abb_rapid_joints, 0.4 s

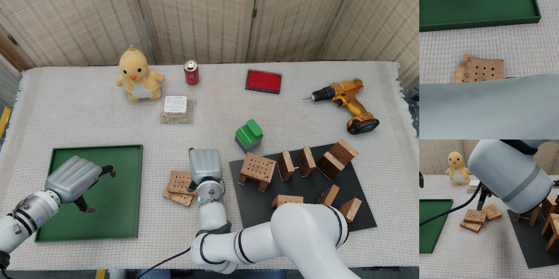R joints 98 -101 11 -84 21 72 -34, 450 35 111, 6 60 -80, 100 -9 1, 85, tips -23 76 141, -27 148 150, -37 81 95, -41 87 70, -53 92 57. L joints -51 -42 4 -111 73 39 4, 381 254 196, -14 -30 -94, 91 -41 -1, 84, tips 0 75 139, 12 149 148, 23 82 97, 37 84 82, 59 86 88. Camera 197 -27 902, 41 1 -91, -3 -100 -2
T_ROB_R: MoveAbsJ [97.9,-101.3,10.7,-83.6,21.0,72.0,-33.7], vmax, fine, tool0;
T_ROB_R: g_MoveTo 85.1;
T_ROB_R: Set_thumb [-22.8,76.0,141.1];
T_ROB_R: Set_index [-27.5,148.2,149.8];
T_ROB_R: Set_middle [-36.6,81.0,94.6];
T_ROB_R: Set_ring [-41.2,86.9,70.3];
T_ROB_R: Set_little [-53.4,91.5,57.4];
T_ROB_L: MoveAbsJ [-51.4,-42.4,3.9,-110.6,72.9,39.4,4.2], vmax, fine, tool0;
T_ROB_L: g_MoveTo 84.1;
T_ROB_L: Set_thumb [0.4,75.2,138.9];
T_ROB_L: Set_index [12.1,149.3,148.1];
T_ROB_L: Set_middle [22.7,81.8,96.9];
T_ROB_L: Set_ring [37.0,83.9,82.0];
T_ROB_L: Set_little [59.2,85.5,87.6];

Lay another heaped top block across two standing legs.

T_ROB_R: MoveAbsJ [98.7,-108.0,11.2,-76.5,22.3,73.1,-33.9], vmax, fine, tool0;
T_ROB_R: g_MoveTo 90.4;
T_ROB_R: Set_thumb [-22.7,76.2,141.0];
T_ROB_R: Set_index [-27.7,147.4,149.9];
T_ROB_L: MoveAbsJ [-48.6,-40.7,4.5,-111.0,71.3,41.2,3.6], vmax, fine, tool0;
T_ROB_L: g_MoveTo 89.6;
T_ROB_L: Set_thumb [0.3,75.5,138.7];
T_ROB_L: Set_index [12.1,148.9,148.2];
